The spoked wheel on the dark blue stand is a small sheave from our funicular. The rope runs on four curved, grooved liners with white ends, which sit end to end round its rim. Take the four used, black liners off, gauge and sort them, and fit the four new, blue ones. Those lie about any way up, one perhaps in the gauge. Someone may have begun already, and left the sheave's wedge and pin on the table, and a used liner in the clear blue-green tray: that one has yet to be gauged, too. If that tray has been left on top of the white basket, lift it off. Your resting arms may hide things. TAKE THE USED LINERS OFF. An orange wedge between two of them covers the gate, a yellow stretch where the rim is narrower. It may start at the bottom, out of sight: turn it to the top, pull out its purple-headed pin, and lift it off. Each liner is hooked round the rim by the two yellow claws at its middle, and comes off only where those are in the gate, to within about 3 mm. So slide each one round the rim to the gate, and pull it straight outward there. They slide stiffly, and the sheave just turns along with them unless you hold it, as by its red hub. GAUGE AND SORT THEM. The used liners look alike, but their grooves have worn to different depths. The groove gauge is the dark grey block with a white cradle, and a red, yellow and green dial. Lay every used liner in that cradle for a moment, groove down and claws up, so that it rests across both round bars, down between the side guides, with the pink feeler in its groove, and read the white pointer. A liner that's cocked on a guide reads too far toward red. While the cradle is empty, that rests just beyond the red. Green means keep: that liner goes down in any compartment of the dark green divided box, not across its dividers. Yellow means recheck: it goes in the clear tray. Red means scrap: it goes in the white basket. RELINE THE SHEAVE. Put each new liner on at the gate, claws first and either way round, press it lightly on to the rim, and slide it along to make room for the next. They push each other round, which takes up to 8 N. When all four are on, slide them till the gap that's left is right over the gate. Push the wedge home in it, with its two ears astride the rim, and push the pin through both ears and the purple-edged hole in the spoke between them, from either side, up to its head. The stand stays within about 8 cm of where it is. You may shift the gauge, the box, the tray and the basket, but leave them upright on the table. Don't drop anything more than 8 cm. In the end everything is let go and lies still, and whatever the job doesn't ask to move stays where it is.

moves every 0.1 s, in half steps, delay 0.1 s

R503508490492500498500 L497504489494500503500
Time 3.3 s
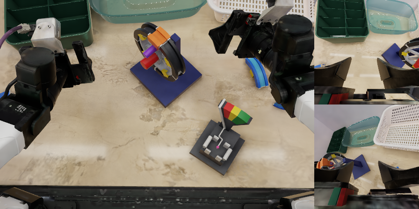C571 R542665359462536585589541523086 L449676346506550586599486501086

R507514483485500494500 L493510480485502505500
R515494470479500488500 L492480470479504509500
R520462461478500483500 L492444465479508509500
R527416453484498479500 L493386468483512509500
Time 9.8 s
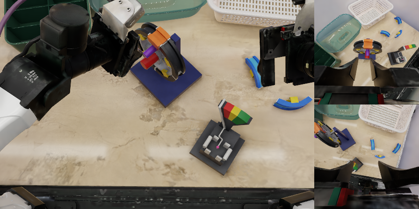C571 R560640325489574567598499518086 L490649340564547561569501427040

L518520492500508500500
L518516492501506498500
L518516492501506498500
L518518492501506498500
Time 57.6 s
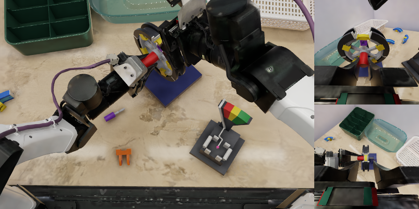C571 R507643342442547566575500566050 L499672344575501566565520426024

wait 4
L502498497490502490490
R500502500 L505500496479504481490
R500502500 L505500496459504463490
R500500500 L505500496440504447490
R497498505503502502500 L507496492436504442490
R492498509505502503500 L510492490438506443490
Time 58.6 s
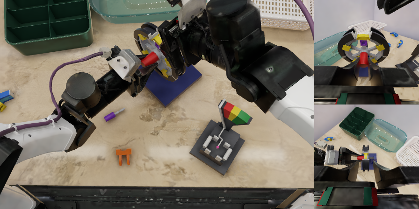C571 R507643342442547566575500566050 L499672344575501566566500425024

R488510514507500504500 L510492490434506439490
R484524521509502505500 L507492492426506432490
R484540521505502503500 L503494495440504444490
R485542519 L501496498459502460490
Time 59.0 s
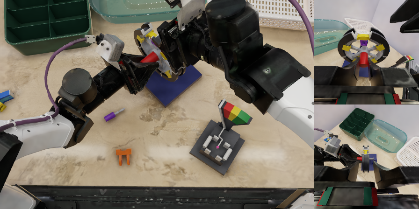C571 R507645342441546567575500566050 L499672344575501566562463431024

R485536519504502500500 L499498502475502476490
R487530515 L496498502484500484490
R489518515 L498498503490500490490
R490516513503500499500 L499498502493502492490
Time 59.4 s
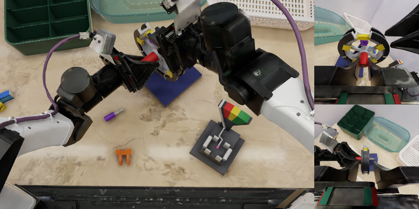C571 R506651344442547567575500566050 L499672344575501566557448436024

R490516510 L499498502495502493490
R491522508 L499498502494502494490
R492526507501500498500 L499498502496502495490
R494522506
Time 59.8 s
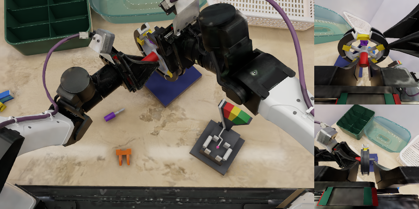C571 R505652344442547567575500566050 L499672344575501566556446437024

R493518505
R492516507501500498500
R493514505
R493514505
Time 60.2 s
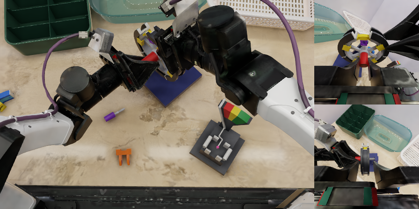C571 R505654344442547566575500566050 L499672344576501565555444438024

R493512505
R493510505
R493510505
R493510505
R495510504
R496506502
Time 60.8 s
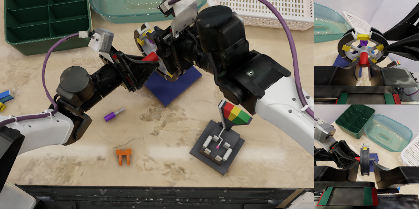C571 R505655345442548566575500566050 L499672344576501565554444438024

hold
hold
hold
hold
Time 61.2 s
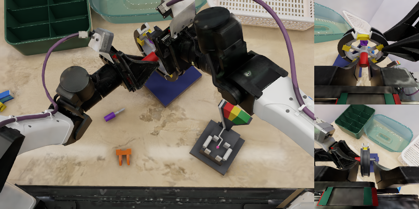C571 R505656345442547567575500566050 L499672344576501565554444438024

hold
hold
R500500500500500500466
R500500500500500500466
R500500500500500500475
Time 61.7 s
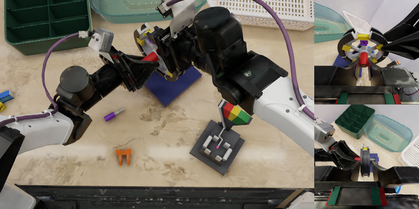C571 R505656345442547567576500566042 L499672344576501565554444438024

R502500501500500500487
R502500501500500500487
R502500501500500500487
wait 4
R506512494494500494490 L499502502506498506490
R510522490489500491490 L496504502510498510490
R513532485479500481490 L496504502527498525490
R517540482468500472490 L496504502541498537490
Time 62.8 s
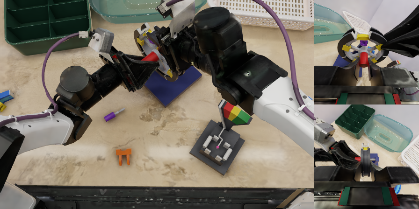C571 R504656345442548566575500566030 L499672344576501565555446436024

R514538487458502464490 L496504502553496549490
R512536486451502460490 L496504502560494556490
R509530492457502463490 L494504506556494551490
R508526493465502468490 L492502507548492544490
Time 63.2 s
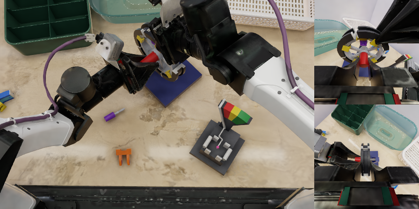C571 R503655347447561559575501566030 L499672344577501564561472426024

R508522493474502473490 L492500507540492535490
R509520492480502479490 L493500505531492527490
R505518496484500484490 L493500505523492520490
R504516498489500487490 L494500503517492514490
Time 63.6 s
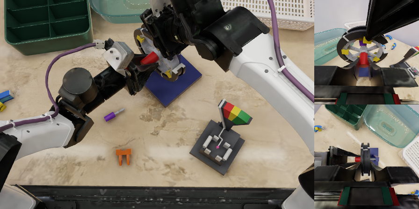C571 R502655348452570554576501566030 L499672344578501563563491423024

R502514501492500491490 L495500501513492510490
R501510503493500492490 L495500501511492509490
R497506505495500493490 L496500500509492508490
R497506505497500494490 L496500500509492508490
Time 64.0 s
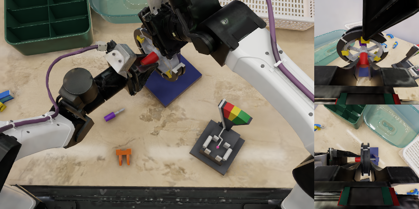C571 R501655349454572552575501566030 L499672344578501563563497422024

R498506503 L496500500509492505490
R498506503 L496500500509492505490
R498506503 L496500500509492505490
R498506503 L496500500509492505490
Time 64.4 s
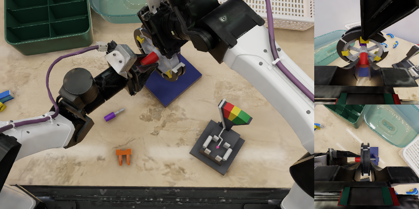C571 R501655349455573551575501566030 L499672344578501563563497422024

R500506504 L496500500509492505490
R500506504 L496500500509492505490
R500504504 L496500500509492505490
R501504503 L496500500507492504490
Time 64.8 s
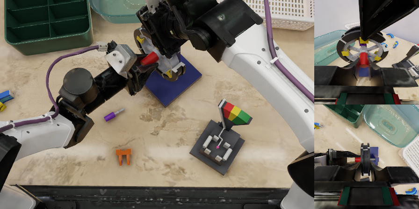C571 R501655349455574551575500566030 L499672344578501563563498422024

R501504503 L496500500507492504490
L496500500507492504490
L496500500507492504490
L496500500507492504490
L496500500509492505490
L496500500507492504490
L496500500507492504490
L496500500507492504490
L496500500509492505490
L496500500507492504490
L496500500507492504490
L496500500507492504490
L496500500509492505490
L496500500507492504490
L496500500507492504490
L496500500507492504490
L496500500507492504490
R500502500 L497500501508494507490
R500500500 L498502499509496508490
L498500499513498510490
L499500502515500511490
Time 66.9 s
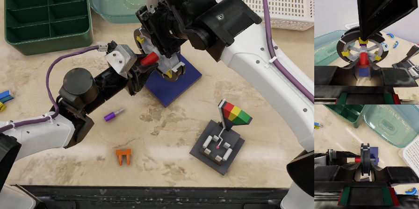C571 R501655349456574551575500566030 L499672344578501563563498422024

L500500500513500510490
L501500498511500509490
L502500497509500508490
L502500497509500508490
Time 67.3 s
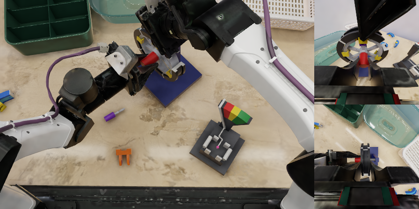C571 R501655349456574551575500566030 L499672344578502562562500422024

L501500498509500508490
L502500497508500507490
L502500497508500507490
L502500497508500507490
L502500497508500507490
L502500497508500507490
L502500497508500507490
L502500497508500507490
L502500497508500507490
L502500497508500507490
L502500497508500507490
L502500497509498508490
L502500497513498510490
L502500497513498510490
